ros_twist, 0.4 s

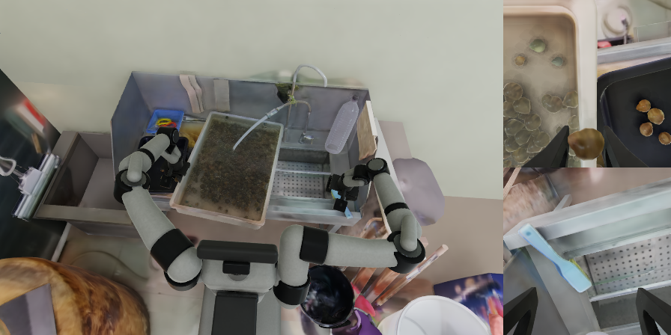R 328 -373 277, 0 -1 -100, 32 95 0, 70. L 388 289 234, -18 10 -98, 19 98 6, 24. Camera -152 -21 1277, 51 0 -86, 4 -100 3

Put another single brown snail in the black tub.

right_twist: {linear: {x: 0.000, y: 0.000, z: 0.000}, angular: {x: 0.00, y: 0.00, z: 0.00}}
right_gripper: {position: 0.070}
left_twist: {linear: {x: 0.077, y: 0.209, z: -0.089}, angular: {x: -0.15, y: -0.51, z: 0.52}}
left_gripper: {position: 0.000}
